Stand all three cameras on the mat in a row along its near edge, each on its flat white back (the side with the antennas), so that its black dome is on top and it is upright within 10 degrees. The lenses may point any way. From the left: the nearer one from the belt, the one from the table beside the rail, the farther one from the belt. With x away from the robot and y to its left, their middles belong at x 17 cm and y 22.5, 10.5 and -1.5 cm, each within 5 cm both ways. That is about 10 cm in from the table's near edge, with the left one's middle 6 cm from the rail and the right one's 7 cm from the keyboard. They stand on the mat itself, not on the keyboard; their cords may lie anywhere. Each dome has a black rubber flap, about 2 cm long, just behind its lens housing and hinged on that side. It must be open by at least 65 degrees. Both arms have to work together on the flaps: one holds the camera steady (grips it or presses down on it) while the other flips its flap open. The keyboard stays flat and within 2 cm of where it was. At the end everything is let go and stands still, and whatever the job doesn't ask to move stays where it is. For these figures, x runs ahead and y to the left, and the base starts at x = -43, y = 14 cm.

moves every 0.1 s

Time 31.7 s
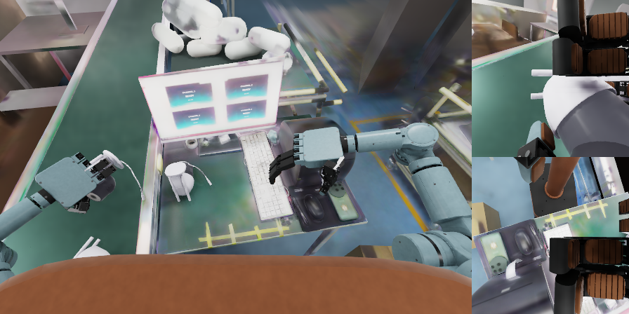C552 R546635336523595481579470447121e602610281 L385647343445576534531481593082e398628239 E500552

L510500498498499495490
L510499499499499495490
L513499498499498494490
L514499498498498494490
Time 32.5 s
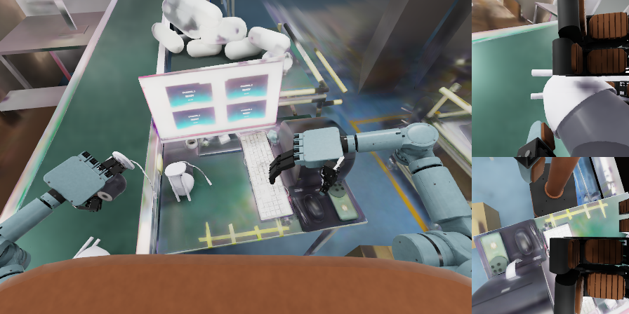C552 R546635336523595481579470447121e602610281 L395647341456586527524482596082e406628237 E500552

L513499498498499494490
L514499497498499493490
L513499498498498494490
L513499498498498494490
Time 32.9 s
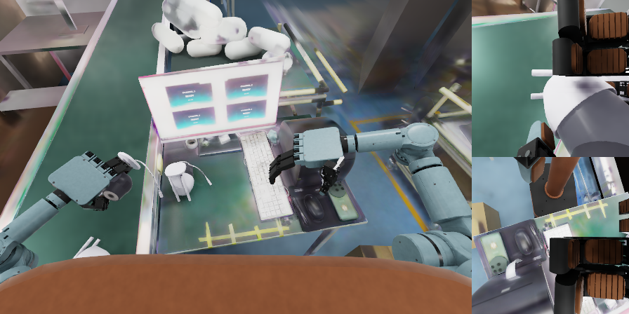C552 R546635336523595481579470447121e602610281 L400647340463590523520483596082e410628236 E500552

L510499498499499495490
L510500498499498495490
L512500498498498494490
L514499497498498494490
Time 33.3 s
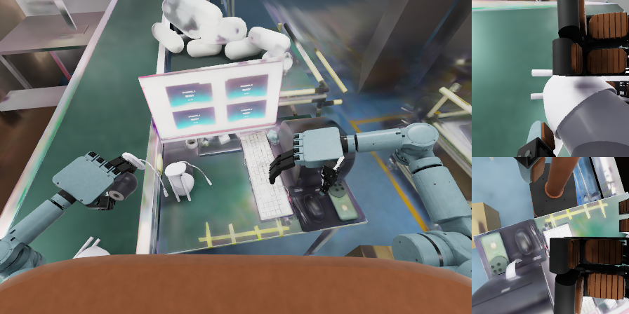C552 R546635336523595481579470447121e602610281 L404646339471593520517484597082e414627236 E500552

L514499498498498494490
L514499498498499493490
L510499498498499495490
L510500498498498496490
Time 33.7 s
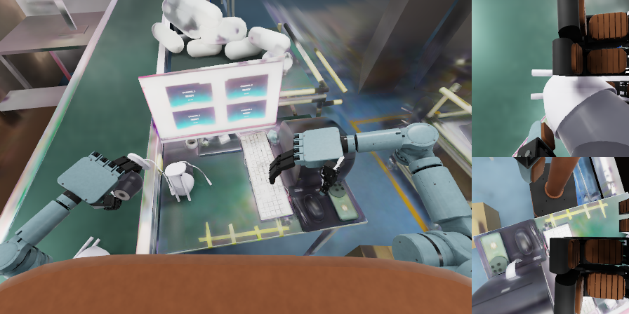C552 R546635336523595481579470447121e602610281 L410646338479596516513486598082e419626235 E500552

L512500498498498494490
L514499497498499493490
L514499497498498494490
L514499498498498494490
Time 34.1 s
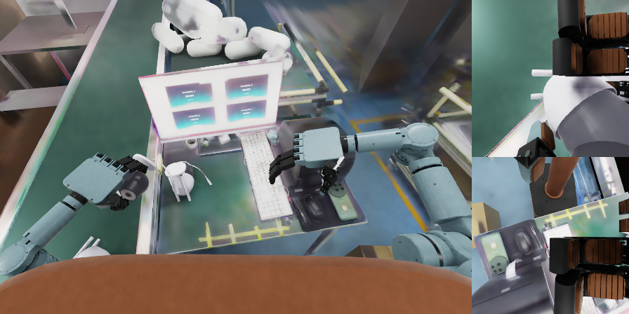C552 R546635336523595481579470447121e602610281 L416646337488598512509489599082e424625234 E500552

L510499498499499495490
L510500498499499495490
L513500498498498494490
L514499498498498494490
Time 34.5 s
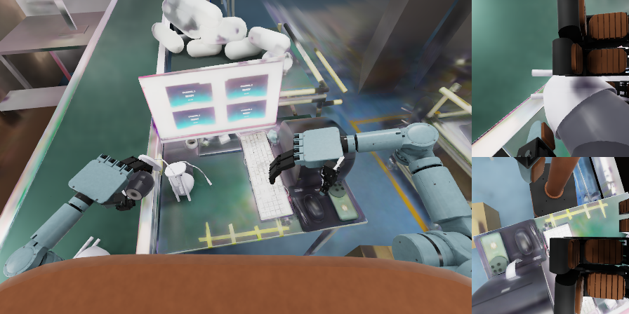C552 R546635336523595481579470447121e602610281 L420645336495599510506490599082e428623233 E500552

L513499497498498494490
L514500497498498493490
L510500498498499495490
L510500499498499495490
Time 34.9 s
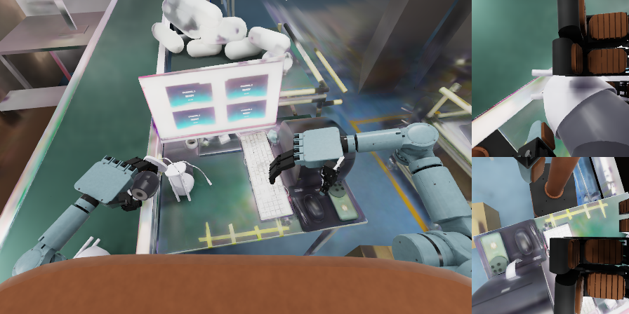C552 R546635336523595481579470447121e602610281 L426645335504600507503493600082e433621232 E500552

L512500499498498495490
L514500498498498494490e504497491
L515500497498499494490e501498489
L515502497498499494490
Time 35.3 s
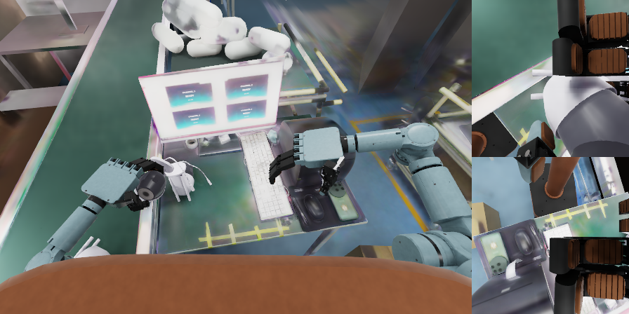C552 R546635336523595481579470447121e602610281 L432645334512599504500496600081e435620229 E500552

L511501498499499495490
L511501499499499496490
L513502499498498495490e499499490
L514502498498498494490e496500487
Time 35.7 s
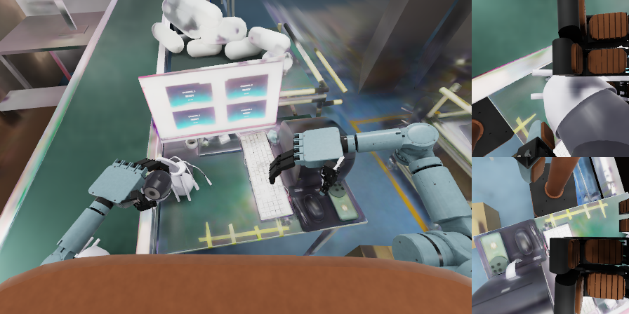C552 R546635336523595481579470447121e602610281 L437645334519598502497498600081e438618227 E500552

L514503497499500495490
L514503498498499495490
L513502499498498495490
L513503499499499496490e497499492
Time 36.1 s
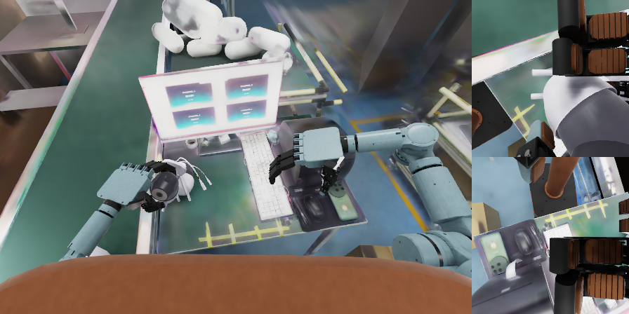C552 R546635336523595481579470447121e602610281 L443646333526597500495501600081e440616224 E500552

L514504499499499496490e493501490
L514505498498500496490
L514504499498499495490
L513504500499499496490
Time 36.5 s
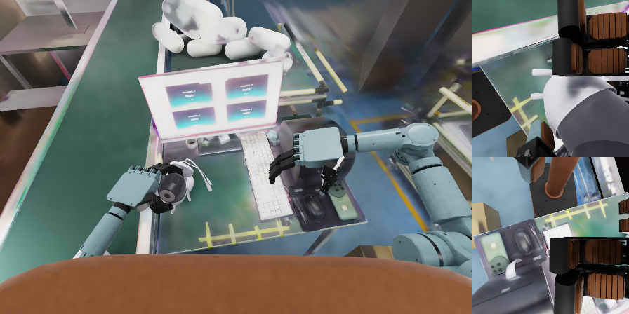C552 R546635336523595481579470447121e602610281 L448649333532595498494504600081e439616222 E500552

L514505499499499496490e497500494
L510504499499499497490e492502492
L511504499499500497490
L512506500499499497490
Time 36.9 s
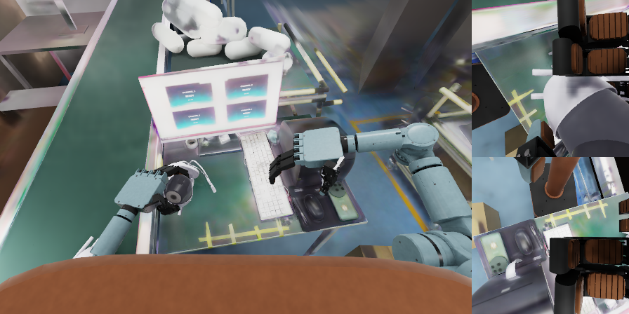C552 R546635336523595481579470447121e602610281 L453651333536593497493506600081e439615220 E500552

L513506500499499497490
L513506500499499496490e497501498
L513506500499499496490e494503497
L514506500
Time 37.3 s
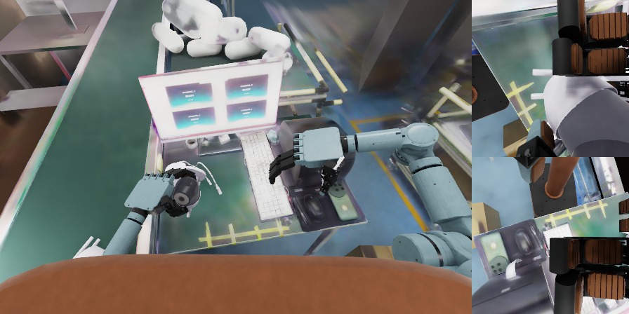C552 R546635336523595481579470447121e602610281 L458654332540592496492508599081e440614220 E500552

L513506501499500497490
L510504500499500497490
L509505500499499498490
L511507501499499498490e497501500
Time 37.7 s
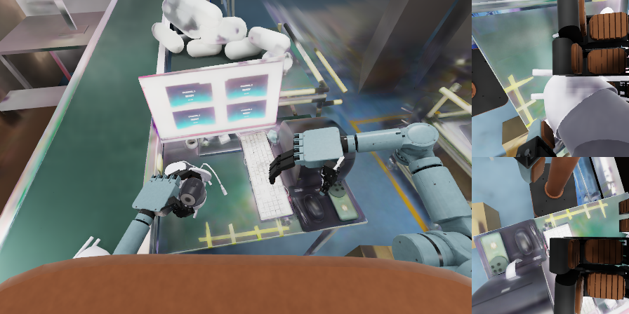C552 R546635336523595481579470447121e602610281 L463656333543590496491509599081e442613222 E500552

L512507501499499497490e495503500
L513506500
L513506501500500497490
L513506501499500496490
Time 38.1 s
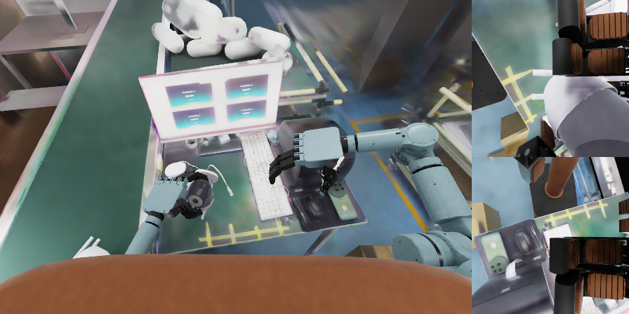C552 R546635336523595481579470447121e602610281 L467659333546589495491510599081e442613222 E500552

L512507501499499497490
L512507501e498501502
L512507501499499497490e496503502
L513506500499500497490
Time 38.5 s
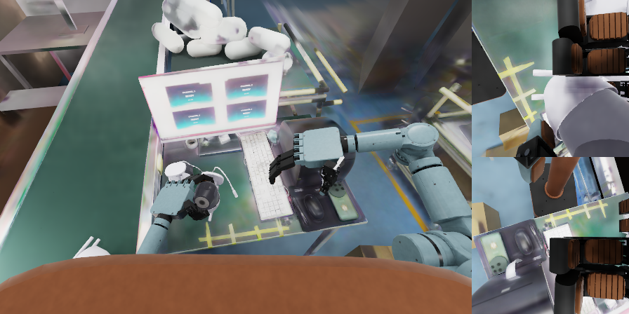C552 R546635336523595481579470447121e602610281 L473663333549587495490512599080e443613224 E500552

L512506501499500498490
L512507501499499497490
L512507501499499497490
L512506501e497502505
